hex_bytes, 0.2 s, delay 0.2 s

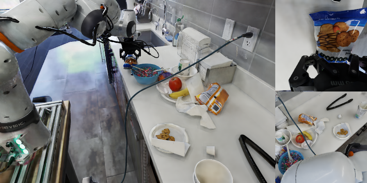R -67 539 1157, -2 99 10, -99 0 -16, 80. Camera 564, -2 56 83, 100 3 0

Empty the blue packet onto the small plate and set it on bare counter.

7F17EF80680A7F98058E3
